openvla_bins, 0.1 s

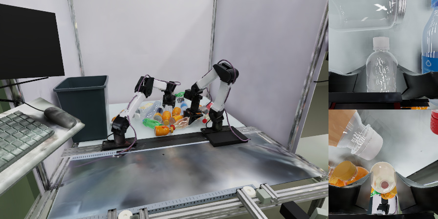R 165 85 1333, -13 93 35, 49 37 -79, 51. L 42 -11 1593, 9 49 87, 99 4 -12, 53. Camera 608, -2 -93 -37

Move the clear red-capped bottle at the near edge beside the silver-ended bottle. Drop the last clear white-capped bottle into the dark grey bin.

126 114 123 128 128 128 33 127 116 123 130 128 127 36
